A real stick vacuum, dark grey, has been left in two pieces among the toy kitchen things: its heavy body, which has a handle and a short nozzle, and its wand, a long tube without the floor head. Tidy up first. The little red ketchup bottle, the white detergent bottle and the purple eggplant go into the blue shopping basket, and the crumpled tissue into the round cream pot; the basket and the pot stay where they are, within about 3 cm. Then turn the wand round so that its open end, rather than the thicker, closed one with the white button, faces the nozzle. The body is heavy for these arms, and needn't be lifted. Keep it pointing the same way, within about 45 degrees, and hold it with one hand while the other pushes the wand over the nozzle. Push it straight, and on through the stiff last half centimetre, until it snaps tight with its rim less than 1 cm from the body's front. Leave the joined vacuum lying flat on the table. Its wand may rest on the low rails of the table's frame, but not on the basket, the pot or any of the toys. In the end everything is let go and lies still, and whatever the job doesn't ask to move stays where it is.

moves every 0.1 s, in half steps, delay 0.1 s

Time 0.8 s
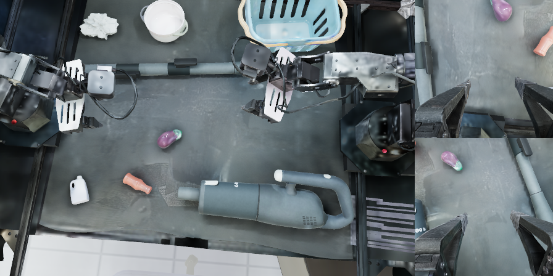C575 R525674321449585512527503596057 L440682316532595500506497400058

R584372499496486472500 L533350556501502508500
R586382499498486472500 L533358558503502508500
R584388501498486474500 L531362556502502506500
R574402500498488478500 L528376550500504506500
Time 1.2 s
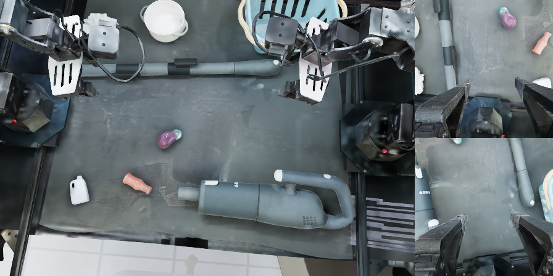C575 R539657321463593507519500598057 L445661324526596500505499400058

R566412499498488480500 L524388546500504504500
R550428500499492484500 L519410537502502502500
R540442501499492488500 L516424529502502500500
R526458500499494492500 L512444519
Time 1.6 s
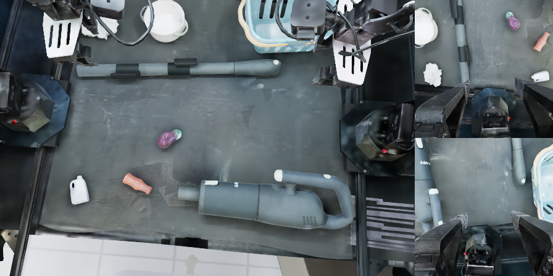C575 R551643321476597504512499599057 L449643332521598501503500400058

R516470501 L507458515500502498500
R504482500 L505474510
R498488500 L504482506
R496492500 L502486502
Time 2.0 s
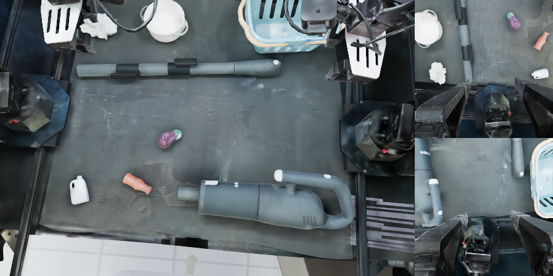C575 R554640321479598504511499599057 L449639334520598500503500400058

R496492500 L502486502
R496494500 L502488502
R494494500 L502488502
R496494500 L502490504
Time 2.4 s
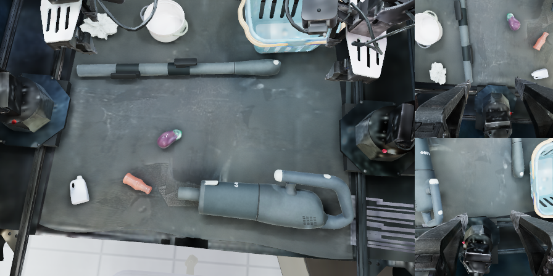C575 R554640321478598504511499599057 L450639334521598500502500400058

R496496500 L500494502
hold
hold
hold
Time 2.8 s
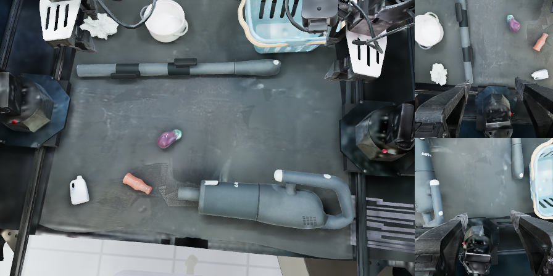C575 R553639321478597503511499599057 L450638334522598500502500400058

hold
R492508499500498500500 L495506492502506500500
R482516495500494500500 L491514485502510500500
R455536492500488500500 L481538463500526502500
R437556485498480500500 L471560444500538504500
R412578477498472500500 L462582425502554504500
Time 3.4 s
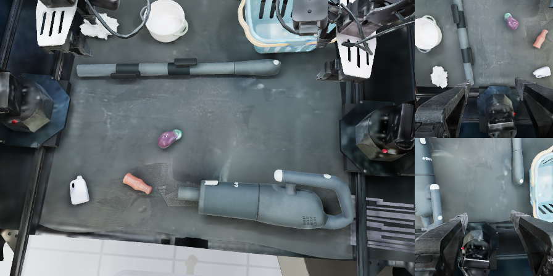C575 R546643321476597502505499600057 L447642330522597498490500400058

R400590474498470500500 L455594413502562504500
R391596471498466500500 L452600405502566506500
R389596471500466500500 L450602406502566506500
R391596471500466502500 L448604406502568506500
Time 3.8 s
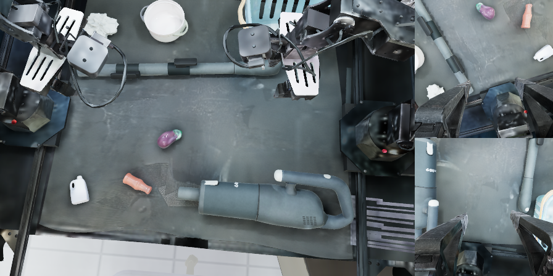C575 R527659317475597497486499599057 L440657315520598492453502412058

R391594471498468502500 L447608408502568506500
R391592471498468504500 L447612408503566508500
R391590473498470504500 L445616410503564508500
R391590471498472506500 L445618412504562506500
